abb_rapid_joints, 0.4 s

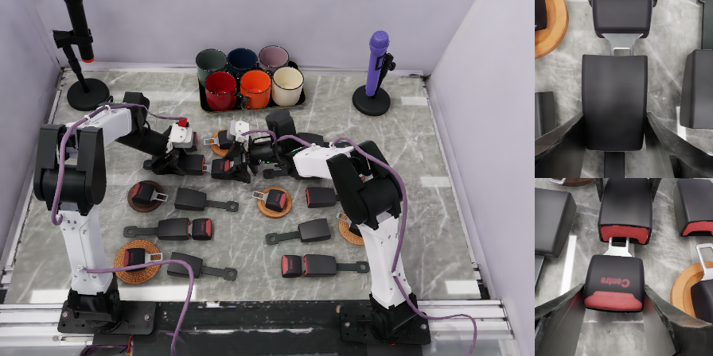R joints 31 130 78 18 -57 -30, 381 75 48, -4 95 -31, 100 5 2, 51. L joints -3 119 80 -48 52 86, 386 184 46, 1 -80 -60, -100 0 -1, 49. Camera -165 12 963, 49 -4 -87, 2 -100 6
T_ROB_R: MoveAbsJ [31.1,130.5,77.9,17.5,-56.8,-30.1], vmax, fine, tool0;
T_ROB_R: g_MoveTo 50.7;
T_ROB_L: MoveAbsJ [-2.8,119.3,79.7,-47.8,52.5,86.2], vmax, fine, tool0;
T_ROB_L: g_MoveTo 48.9;

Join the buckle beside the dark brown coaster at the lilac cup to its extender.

T_ROB_R: MoveAbsJ [31.6,132.5,76.2,23.1,-54.9,-28.6], vmax, fine, tool0;
T_ROB_R: g_MoveTo 8.0;
T_ROB_L: MoveAbsJ [-3.0,121.7,78.2,-45.8,52.3,87.4], vmax, fine, tool0;
T_ROB_L: g_MoveTo 5.3;
